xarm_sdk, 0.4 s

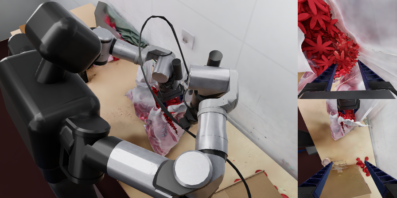R 382 -263 344, 18 22 -96, 96 -25 12, 103. L 502 0 110, 24 2 -97, 93 -28 23, 68. Camera -114 -619 1141, 40 52 -75, 80 -61 0
right.set_servo_cartesian([381.8, -263.1, 344.3, 172.9, -14.7, 77.0])
right.set_gripper_position(847)
left.set_servo_cartesian([502.3, 0.4, 110.1, 166.8, -4.8, 74.3])
left.set_gripper_position(560)

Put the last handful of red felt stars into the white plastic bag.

right.set_servo_cartesian([381.8, -263.2, 344.3, 172.9, -14.7, 77.0])
right.set_gripper_position(850)
left.set_servo_cartesian([495.0, -0.3, 157.1, 166.8, -4.9, 74.4])
left.set_gripper_position(564)
